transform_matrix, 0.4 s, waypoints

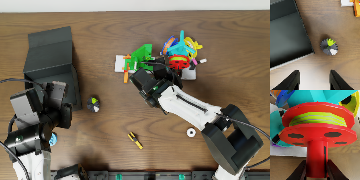R 381 -105 134, 68 -54 -49, -8 -72 69, 23. L 234 277 210, 57 -9 -82, -16 -99 0, 34. Camera 42 40 915, 33 2 -94, 0 -100 -2
right matrix: 0.728 -0.077 0.681 0.381 0.431 -0.720 -0.543 -0.105 0.532 0.689 -0.491 0.134; gripper: 0.023
left matrix: 0.806 -0.161 0.570 0.234 -0.132 -0.987 -0.093 0.277 0.577 0.000 -0.817 0.210; gripper: 0.034

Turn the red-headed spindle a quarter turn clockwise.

right matrix: 0.737 -0.052 0.674 0.383 0.421 -0.744 -0.518 -0.106 0.529 0.666 -0.527 0.136; gripper: 0.000
left matrix: 0.806 -0.161 0.569 0.234 -0.132 -0.987 -0.093 0.277 0.577 0.000 -0.817 0.210
